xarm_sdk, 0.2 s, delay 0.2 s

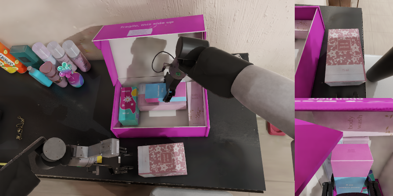R 519 81 102, -2 40 -92, -100 -3 0, 58. L 266 199 85, 7 -61 -79, -99 -12 0, 37. Camera 158 -18 838, 40 20 -89, 7 -98 -19
right.set_servo_cartesian([519.4, 81.0, 102.3, 179.7, 23.6, -88.2])
right.set_gripper_position(704)
left.set_servo_cartesian([265.8, 198.7, 85.2, 179.8, -38.1, -82.9])
left.set_gripper_position(442)

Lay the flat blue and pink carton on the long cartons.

right.set_servo_cartesian([518.9, 81.4, 89.3, 180.1, 23.7, -88.2])
right.set_gripper_position(607)
left.set_servo_cartesian([265.8, 198.7, 85.2, 179.9, -38.1, -82.9])
left.set_gripper_position(427)
